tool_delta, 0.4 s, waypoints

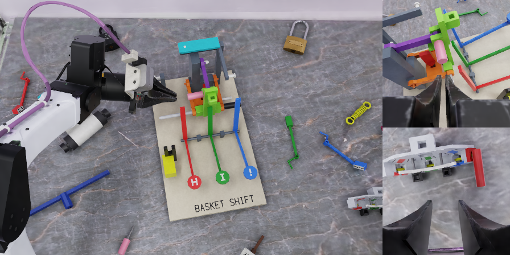R 429 799 146, 1 70 72, 99 8 -9, 33. L -50 706 406, 98 21 4, 0 21 -98, 4. Camera 868, -1 91 42, 100 1 0

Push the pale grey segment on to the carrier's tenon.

R499480502506498494507 L500500500500500500499
